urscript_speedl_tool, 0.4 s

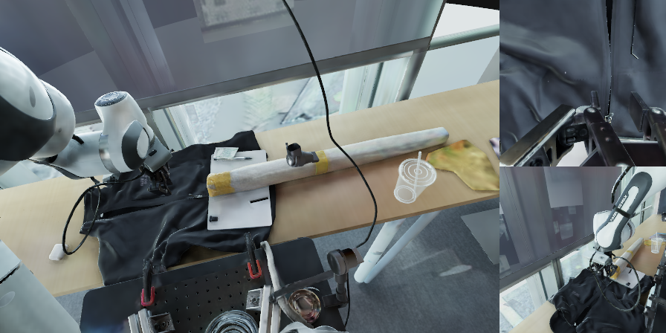R -343 720 490, 1 100 -2, -6 2 100, 35. Camera 829, -10 79 60, 99 12 0

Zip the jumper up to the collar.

speedl(in_tool([-0.089, 0.024, 0.041, 0.00, 0.01, -0.02]), a=5)
rq_move(154)
